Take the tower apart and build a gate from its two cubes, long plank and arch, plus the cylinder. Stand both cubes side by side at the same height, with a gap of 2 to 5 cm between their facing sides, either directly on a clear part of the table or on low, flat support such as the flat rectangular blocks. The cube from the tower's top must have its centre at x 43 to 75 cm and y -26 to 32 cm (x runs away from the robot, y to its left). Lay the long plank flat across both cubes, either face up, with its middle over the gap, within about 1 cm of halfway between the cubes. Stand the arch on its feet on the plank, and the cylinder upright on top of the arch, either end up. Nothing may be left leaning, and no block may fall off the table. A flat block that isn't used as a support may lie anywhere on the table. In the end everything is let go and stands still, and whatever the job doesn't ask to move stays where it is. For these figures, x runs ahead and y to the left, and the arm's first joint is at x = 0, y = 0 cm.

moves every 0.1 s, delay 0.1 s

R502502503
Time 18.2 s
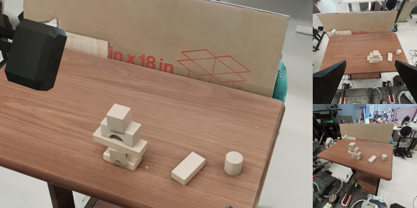C541 R461574363532564570591501458086

R507509510497500501500
R514518518494499503500
R521527526492498504500
R525537530491498505500
R528544531490498505500
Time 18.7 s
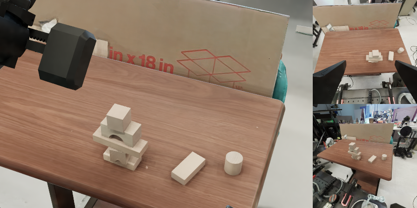C541 R470587374527574562591502459086

R530550530490498506500
R530553527490498506500
R527553522491498506500
R523547517493498506500
R518538511495499505500
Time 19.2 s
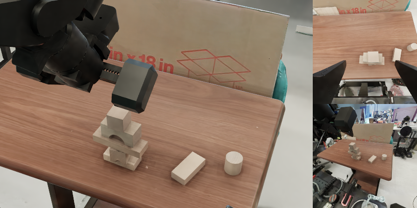C541 R483613385517585550592505461086

R511524507497499503500
R504510503
R500501502
hold
hold
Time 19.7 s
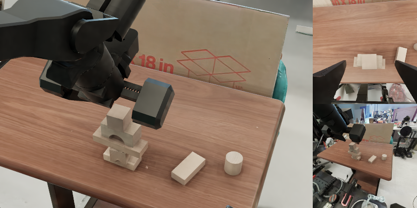C541 R485617386515586548592506461086

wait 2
R500502502501500500469
R500506502501499500469
R500509502500499500482
R500510502
R500508502
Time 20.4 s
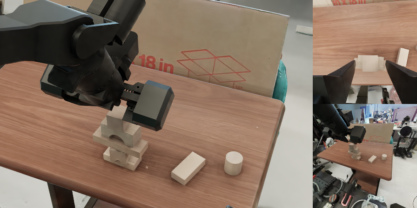C541 R485620387515586549592506462056

R501506501
R500504501500500501469
R499503500500500501469
R499501500500500500482
hold
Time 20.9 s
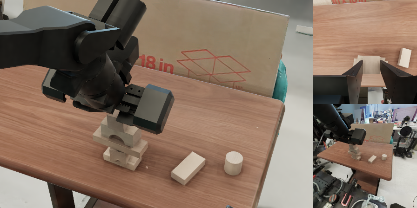C541 R485621387515586550592506462027

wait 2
R500498499500500500507
R500495499
R506489504
R513486509
R515486509
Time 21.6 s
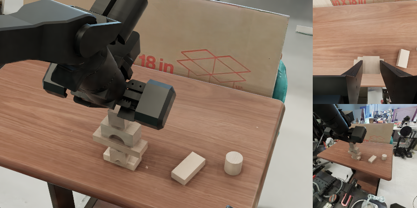C541 R487618389515586550592506462027

R514488508
R508493505
R502497502
hold
hold
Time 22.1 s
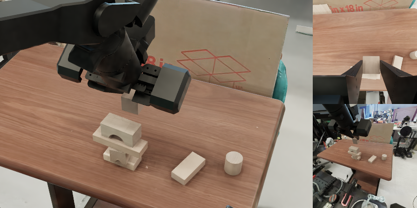C541 R491615391515586549592506462027

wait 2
R504502503
R513509510500501500500
R524519518500502500500
R533529524500503500500
R538537525500504500500
R537541524500504500500
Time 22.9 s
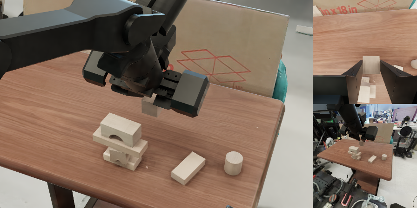C541 R502626400516586549591506459027

R533541519500504500500
R526535514500503500500
R516522508
R507508503
hold
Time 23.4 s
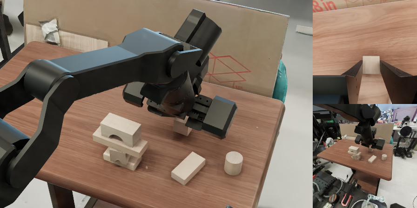C541 R513641405518586547589506455027

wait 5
R500502501
R500504501500501499500
R500505500
R500504499
R501502499
